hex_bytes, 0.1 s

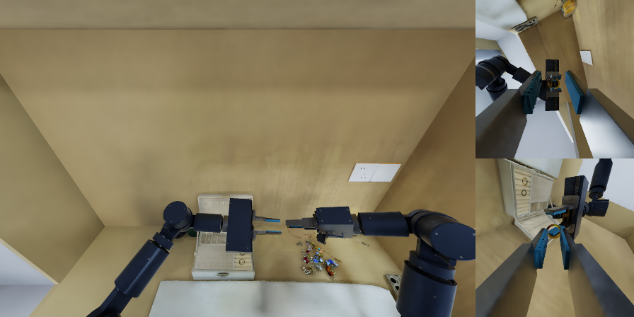R 167 442 327, -87 40 30, -48 -82 -31, 16. L 126 465 333, 100 4 -4, 5 -37 93, 31. Base. Camera 716, 0 52 85, 100 0 0

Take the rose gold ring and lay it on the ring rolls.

800800800800800800DD27E78088177F97F77EEA9C800800800
